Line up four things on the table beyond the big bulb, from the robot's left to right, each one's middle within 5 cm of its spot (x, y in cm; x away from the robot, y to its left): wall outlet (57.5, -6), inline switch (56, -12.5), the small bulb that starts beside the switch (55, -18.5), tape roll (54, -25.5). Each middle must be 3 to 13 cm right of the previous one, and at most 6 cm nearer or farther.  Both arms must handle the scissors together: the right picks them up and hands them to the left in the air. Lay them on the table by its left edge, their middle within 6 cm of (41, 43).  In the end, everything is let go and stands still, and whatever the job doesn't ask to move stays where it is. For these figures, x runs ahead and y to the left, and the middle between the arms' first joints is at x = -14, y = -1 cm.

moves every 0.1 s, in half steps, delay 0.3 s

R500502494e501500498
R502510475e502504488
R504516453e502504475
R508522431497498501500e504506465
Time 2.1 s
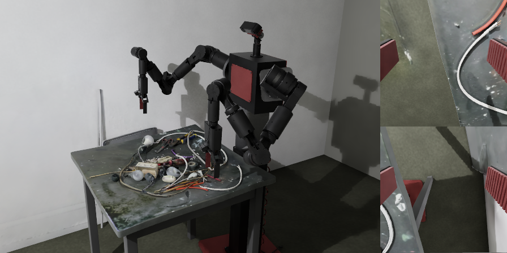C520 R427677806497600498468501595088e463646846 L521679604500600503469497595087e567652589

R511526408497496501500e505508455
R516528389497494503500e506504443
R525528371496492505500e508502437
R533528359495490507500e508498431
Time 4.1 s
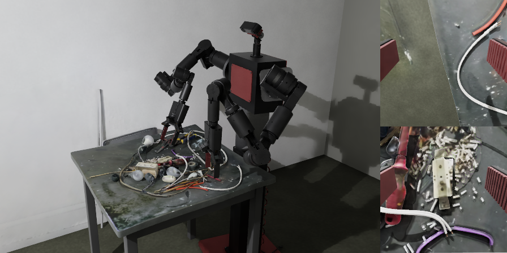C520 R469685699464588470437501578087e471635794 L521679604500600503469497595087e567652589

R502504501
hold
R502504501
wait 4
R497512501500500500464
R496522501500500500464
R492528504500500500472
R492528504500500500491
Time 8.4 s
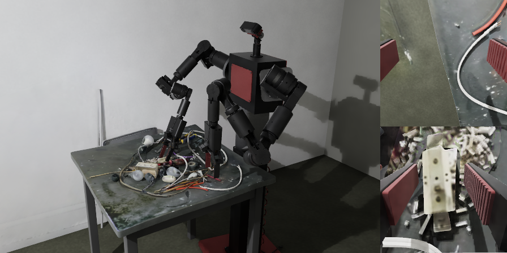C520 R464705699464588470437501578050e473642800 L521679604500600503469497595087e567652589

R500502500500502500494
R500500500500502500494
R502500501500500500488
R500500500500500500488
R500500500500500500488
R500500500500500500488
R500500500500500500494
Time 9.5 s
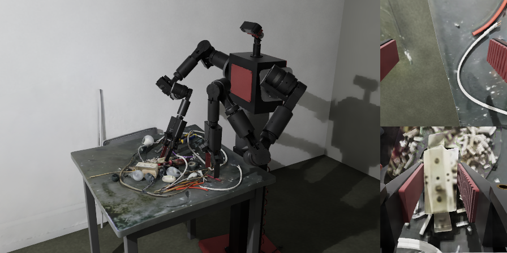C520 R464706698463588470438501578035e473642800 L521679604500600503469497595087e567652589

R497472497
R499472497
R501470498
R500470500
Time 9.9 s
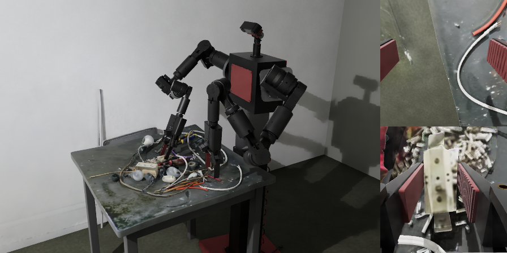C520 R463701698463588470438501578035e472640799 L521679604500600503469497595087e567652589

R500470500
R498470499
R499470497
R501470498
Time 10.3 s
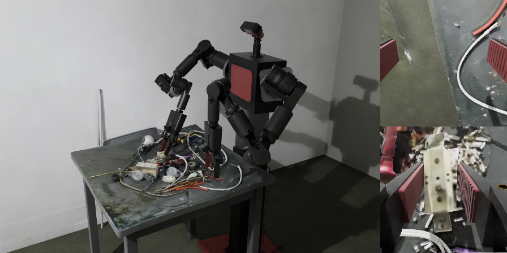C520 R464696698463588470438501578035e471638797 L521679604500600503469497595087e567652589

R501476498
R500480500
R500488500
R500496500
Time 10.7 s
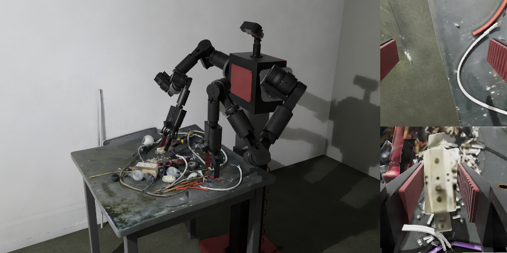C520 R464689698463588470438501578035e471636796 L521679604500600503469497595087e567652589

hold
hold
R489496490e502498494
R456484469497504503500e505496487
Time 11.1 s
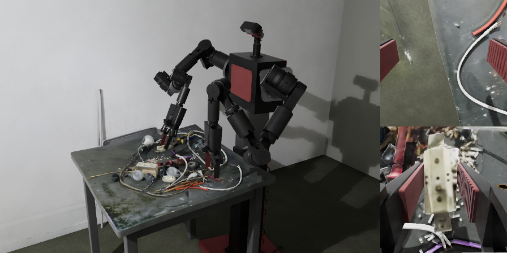C520 R463688698463588470438501578035e470635795 L521679604500600503469497595087e567652589

R415472446490508503500e509494480
R377464435489512502500e512490472
R349466440490514503500e515486463
R336476454493514502500e517482459
R339494475497514501500e519480458
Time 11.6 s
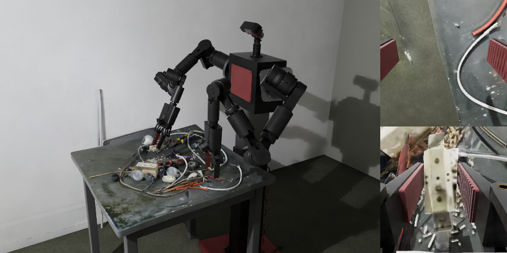C520 R451684690461586468440502580035e471634792 L521679604500600503469497595087e567652589

R355518497501512498500e518478460
R383542512504506495500e517480464
R414558520506502494500e516480467
R446560519509500493500e514480471
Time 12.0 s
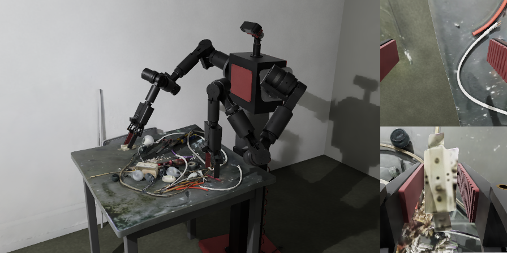C520 R417681683456584469446503584035e475630784 L521679604500600503469497595087e567652589

R471552515506498494500e510482478
R489532507e506492489
R495514502e502494494
Re500492494
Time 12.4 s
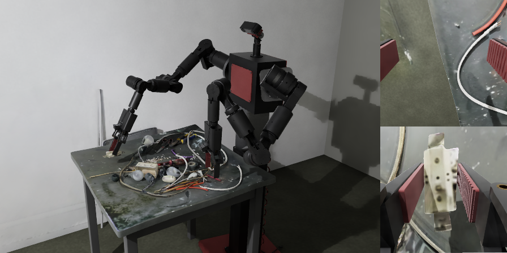C520 R399693687460588474446500584035e478627778 L521679604500600503469497595087e567652589

hold
hold
hold
R500506500
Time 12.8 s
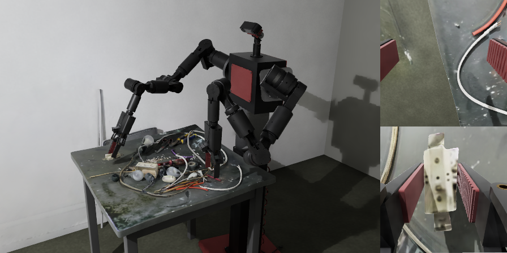C520 R399694687460588474446500584035e478627778 L521679604500600503469497595087e567652589

R500514500
R500516500
R502516501
R502512501
R500512500e496492499
R500512500e496492499
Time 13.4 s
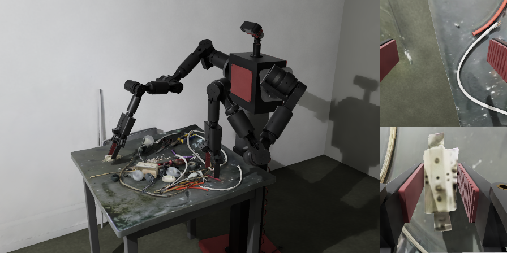C520 R399697687460588474446501584035e478627778 L521679604500600503469497595087e567652589

R499510502
R500508500e499492497
R500508500
R500506500
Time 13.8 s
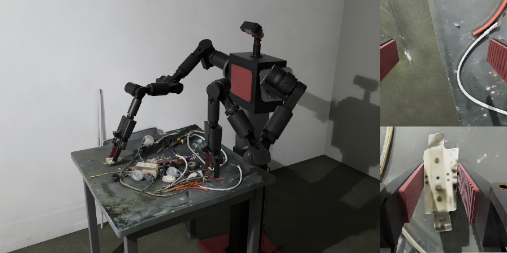C520 R399700687460588474446501584035e478628778 L521679604500600503469497595087e567652589

R500506500
R500506500
R500506500
R500504500
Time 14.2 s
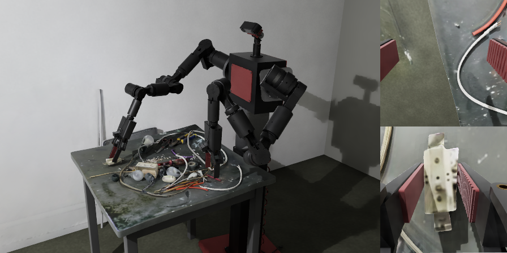C520 R399701687460588474446500584035e478628778 L521679604500600503469497595087e567652589

R500504500
R500506500
R500506500
R500506500
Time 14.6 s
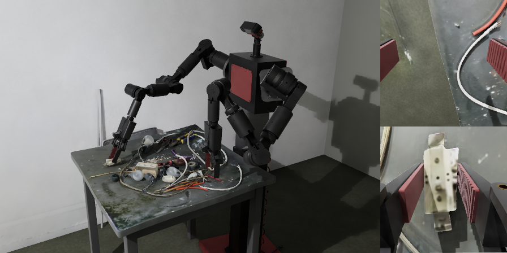C520 R399701687460588474446500584035e478628778 L521679604500600503469497595087e567652589

R500504500e496492499
R500504500e494492500
R500504500
R500504500
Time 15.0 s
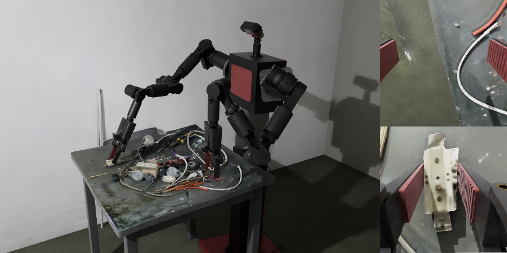C520 R400703687460588474446501584035e478628779 L521679604500600503469497595087e567652589

hold
hold
hold
hold
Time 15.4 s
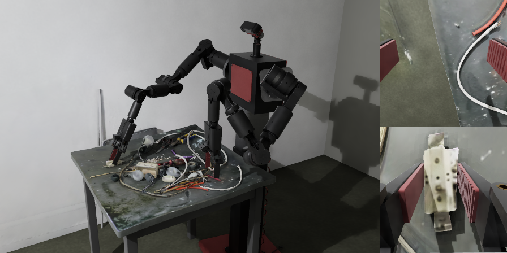C520 R399704687460588474446500584035e478628779 L521679604500600503469497595087e567652589

R500500500501500498540
R500500500501500498540
R500498500500500500537
R500498500500500500518
R500500500500500500506
hold
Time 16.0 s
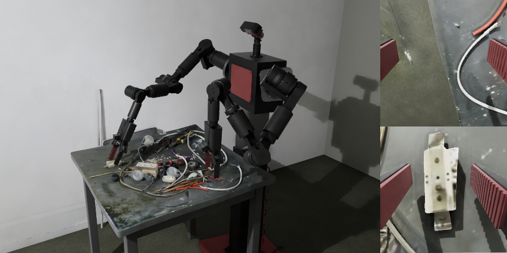C520 R399704686460588474446500584074e478627779 L521679604500600503469497595087e567652589

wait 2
R500488500
R500476500
R500472500
R498470499
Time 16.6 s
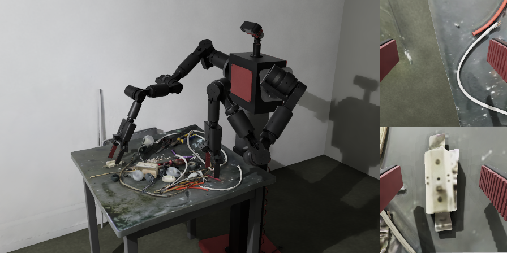C520 R400704687460588474446500584078e478627779 L521679604500600503469497595087e567652589

R498470499
R498470499
R500470500
R500470500
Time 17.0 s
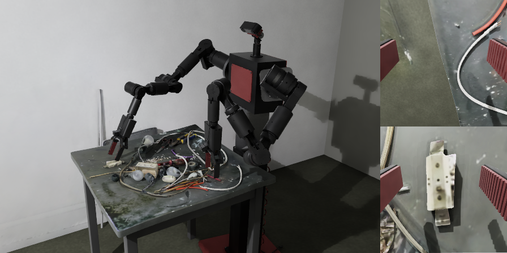C520 R400698687460588474446500584078e477626779 L521679604500600503469497595087e567652589

R500482500
R499494497
hold
hold
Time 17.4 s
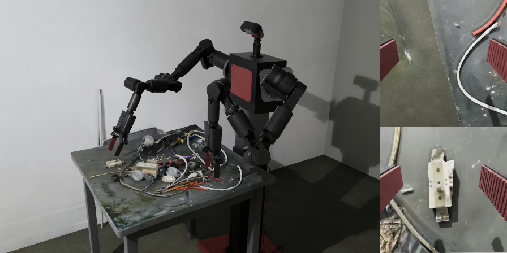C520 R400692687460588474446500584078e476625779 L521679604500600503469497595087e567652589

hold
hold
R505500498e501498498
R524498487499502497500e502496494
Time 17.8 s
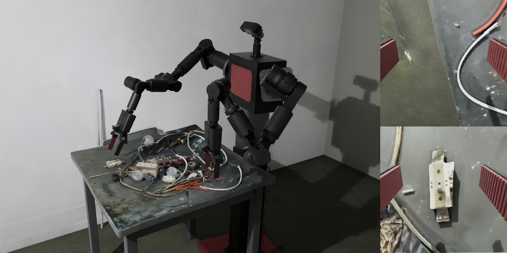C520 R400692687460588474446500584078e476624778 L521679604500600503469497595087e567652589

R548496472496504492500e505492491
R570494459493506489500e508490488
R594494451493508485500e512490485
R612494448493510483500e514488484
R626494449494510481500e514488484
R638496458495510479500e514488484
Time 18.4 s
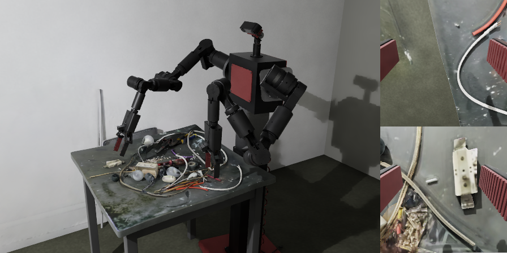C520 R410691681465589472451507587078e477623777 L521679604500600503469497595087e567652589

R646498467498512480500e516486485
R650502477503514480500e517482481
R650502490505514480500e519480481
R645506503507514481500e516484485
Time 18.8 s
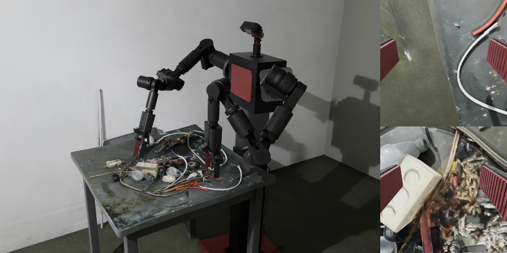C520 R442691670477593472464519591078e481620773 L521679604500600503469497595087e567652589

R636510517510516484500e516482485
R626510528513516488500e519482483
R613510536514514490500e518482485
R597510539513514492500e515482486
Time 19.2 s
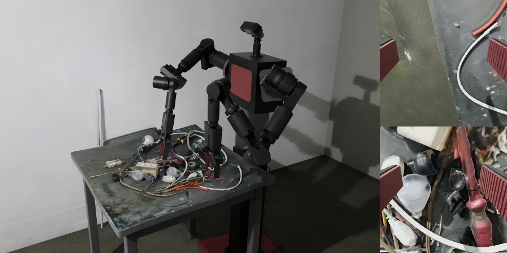C520 R472692671488597478481519596078e484616769 L521679604500600503469497595087e567652589

R581510541515514495500e513484488
R564510540513514498500e512486489
R551508535511510500500e509490493
R533506527509506499500e506494496
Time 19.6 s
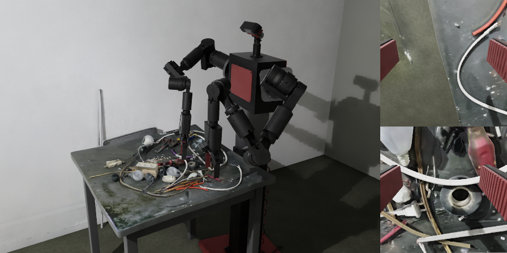C520 R494694678493599489494510599078e487613767 L521679604500600503469497595087e567652589

R518502515e503496499
R508500507e497498501
hold
hold
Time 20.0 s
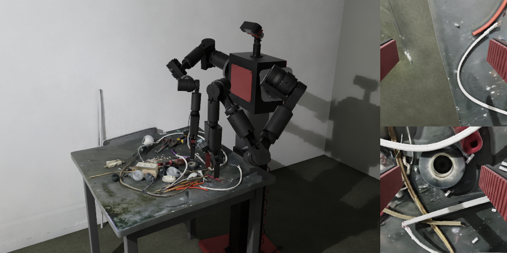C520 R502696684493600496500504600078e489611765 L521679604500600503469497595087e567652589

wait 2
R498510499
R497518497
R495522496
R496520499
R496518499
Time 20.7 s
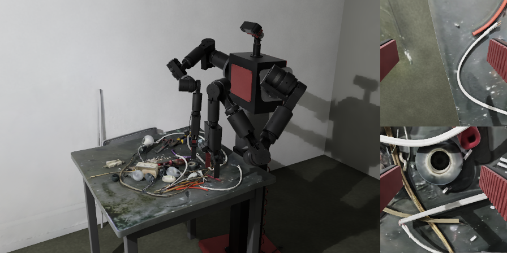C520 R502697684494600496500504600078e489611765 L521679604500600503469497595087e567652589

R496516499
R498516499
R498514499
R498510499
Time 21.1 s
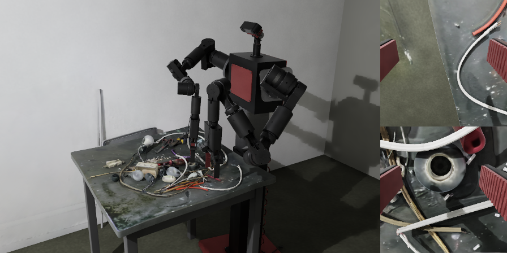C520 R501701684494600496500504600078e490612765 L521679604500600503469497595087e567652589

R498508499e496492499
R500510500e496492499
R498508499
R498508499
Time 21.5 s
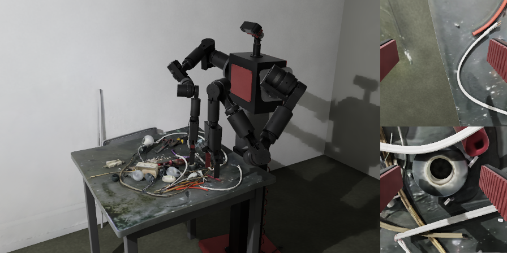C520 R501704684494600496500504600078e490613765 L521679604500600503469497595087e567652589

R500508500
R500508500
R500506500
R500506500
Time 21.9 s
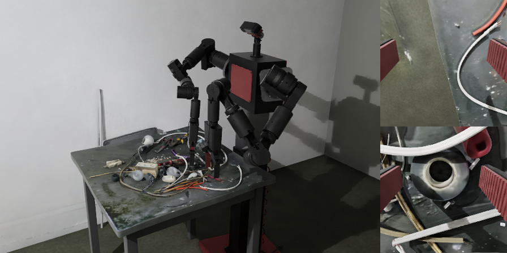C520 R500705683493600496500504600078e490612765 L521679604500600503469497595087e567652589

R500506500
R500506500
R500506500
R500506500
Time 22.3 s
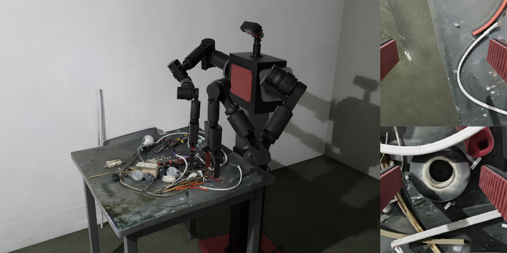C520 R500706683494600496500504600078e491613765 L521679604500600503469497595087e567652589

R499506502
R497506501
R498506499
R501504498e498490499
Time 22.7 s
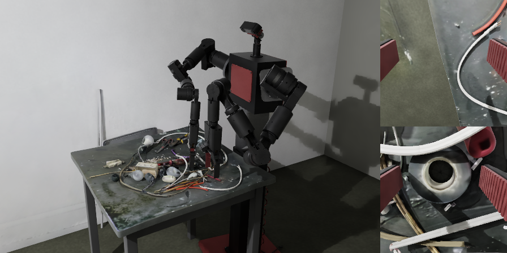C520 R501707684494600496500504600078e491613765 L521679604500600503469497595087e567652589

R500504500e496490499
R498502499
hold
hold
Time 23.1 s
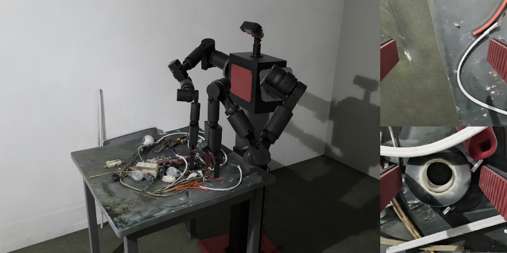C520 R500708684494600496500504600078e491613765 L521679604500600503469497595087e567652589

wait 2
R500502500500502500494
R500500500500502500494
R500500500500500500488
R500500500500500500488
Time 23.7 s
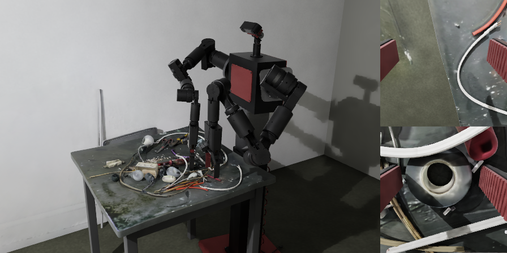C520 R500709684493600496500504600078e491612765 L521679604500600503469497595087e567652589

R500500500500500500488
R500500500500500500488
R500500500500500500488
R500500500500500500494
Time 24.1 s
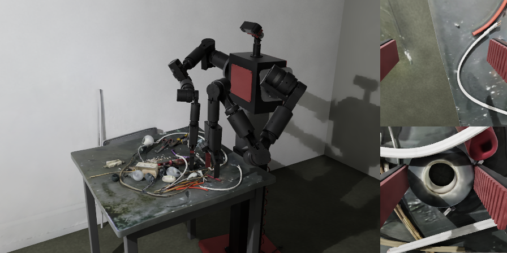C520 R500709684493600496500504600064e491612765 L521679604500600503469497595087e567652589

R500500500500500500494
R504494501500500500494
R506488502500500500504
R513490505
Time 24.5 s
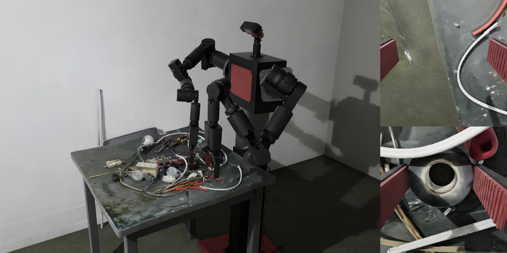C520 R500708684493600496500504600063e491612765 L521679604500600503469497595087e567652589

R521492507
R515484505
R504476501
R498472499
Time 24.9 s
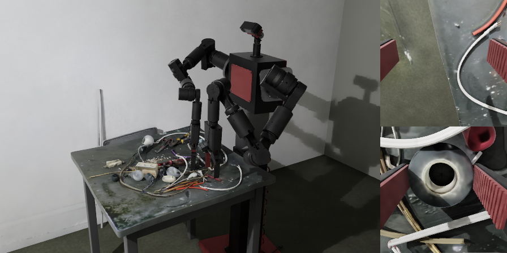C520 R503706684493600496500504600063e490612765 L521679604500600503469497595087e567652589

R498470499
R500470500
R500470500
R498470499
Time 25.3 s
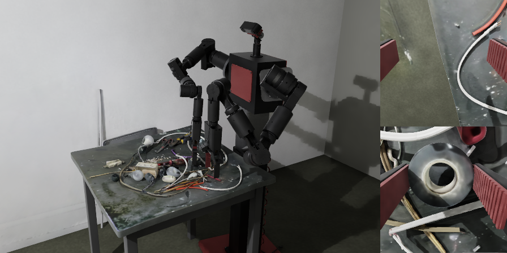C520 R504702685493600496500504600063e489610765 L521679604500600503469497595087e567652589

R498472499
R498476499
R499480497
R501488498e496482499
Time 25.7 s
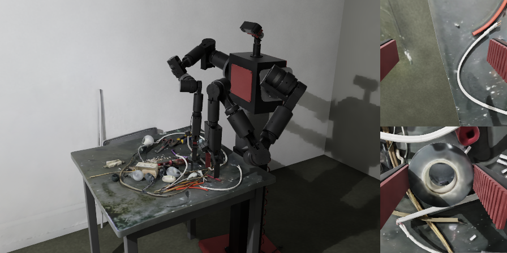C520 R503696685493600496500504600063e488607765 L521679604500600503469497595087e567652589

Re496486501
hold
hold
hold
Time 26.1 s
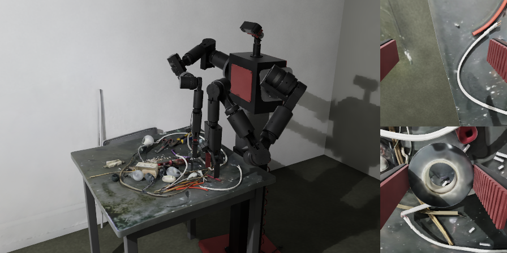C520 R504693685494600496500504600063e488605765 L521679604500600503469497595087e567652589

R481500500e492500506
R429496502498506499500e473504516
R363492511497512497500e447506534
R300492531497516497500e429508551
R251492560499522497500e417508566
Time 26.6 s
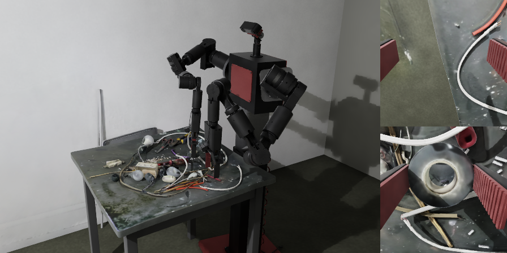C520 R500692685494600496500504600063e486605766 L521679604500600503469497595087e567652589

R227496598498526499500e412508579
R222498637500526500500e411508594
R234496669502524501500e420502595
R267492683502524501500e430498594
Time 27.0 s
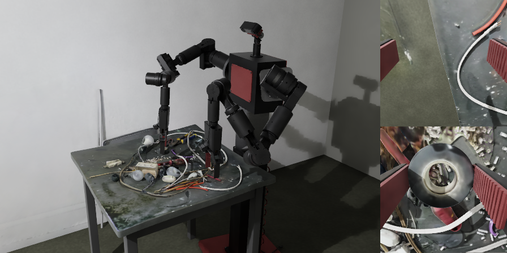C520 R457691693495600494510506599063e472606776 L521679604500600503469497595087e567652589

R312492675502520501500e444496586
R364492645501516503500e461496569
R423492591501510503500e476496543
R470496538e493496514
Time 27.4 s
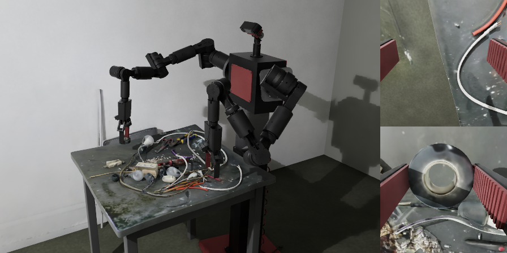C520 R401689731493600497525505597063e456607796 L521679604500600503469497595087e567652589

R494498506
hold
hold
hold
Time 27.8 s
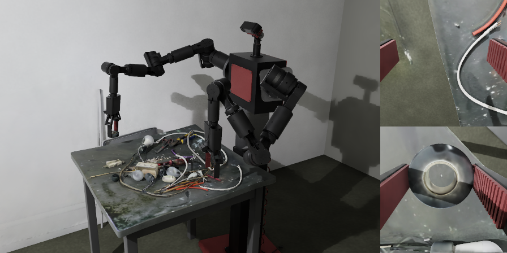C520 R391689743492600498530504595063e452606803 L521679604500600503469497595087e567652589

R501512498
R500524500
R500528500
R500528500
R502524501
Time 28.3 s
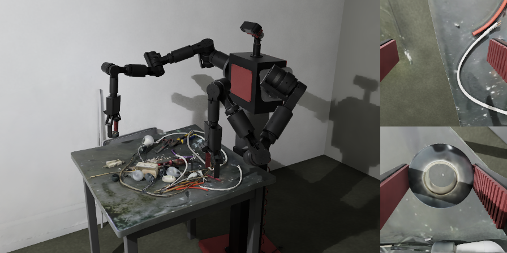C520 R391690743492600498530505595063e452607803 L521679604500600503469497595087e567652589

R502522501
R500520500
R500518500
R500516500
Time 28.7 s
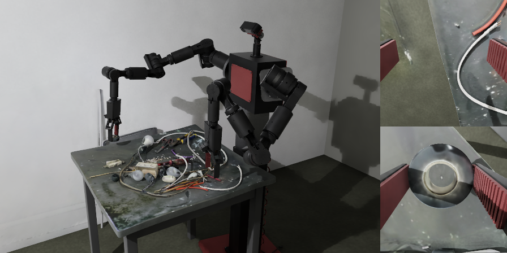C520 R391695743492600498530504595063e453609803 L521679604500600503469497595087e567652589

R500516500
R500512500
R500510500
R500510500
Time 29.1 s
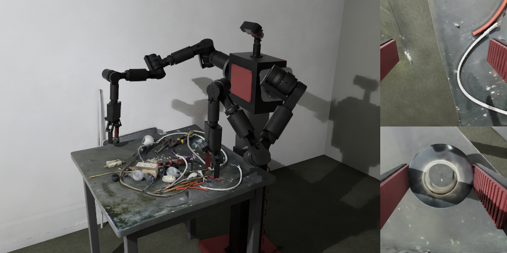C520 R391699743492600498530505595063e453610803 L521679604500600503469497595087e567652589

R500510500
R500510500
R500508500
R502508501
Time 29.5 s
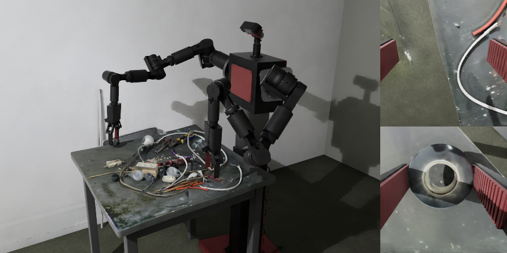C520 R391701743492600498530504595063e453611803 L521679604500600503469497595087e567652589

R500506500
R500506500
R500506500
R500506500
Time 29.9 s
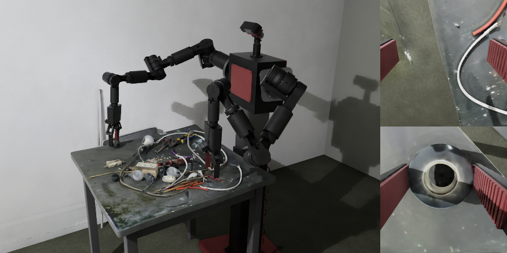C520 R391703743492600498530504595063e454612802 L521679604500600503469497595087e567652589

R500504500
R500504500
R500506500
R500506500
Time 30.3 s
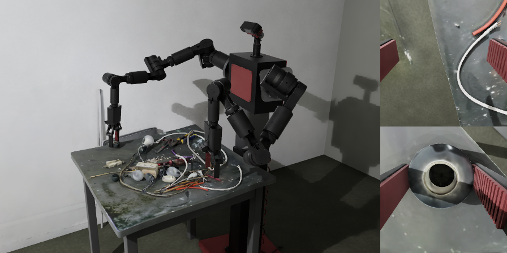C520 R391704743492600498530504595063e454612802 L521679604500600503469497595087e567652589

R500506500
R500504500
R500504500
R500504500
